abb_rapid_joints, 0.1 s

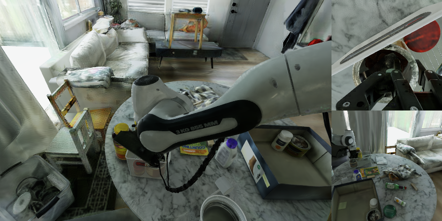R joints 15 50 9 -74 -10 124 97, 688 265 46, -3 -1 -100, 95 31 -3, 26. Camera 366 465 595, 61 -49 -63, -60 -80 5
MoveAbsJ [14.6,50.4,9.1,-74.4,-9.7,124.0,97.2], vmax, fine, tool0;
g_MoveTo 25.8;

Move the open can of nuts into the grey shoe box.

MoveAbsJ [14.6,50.5,9.1,-74.9,-9.8,126.0,97.3], vmax, fine, tool0;
g_MoveTo 23.5;
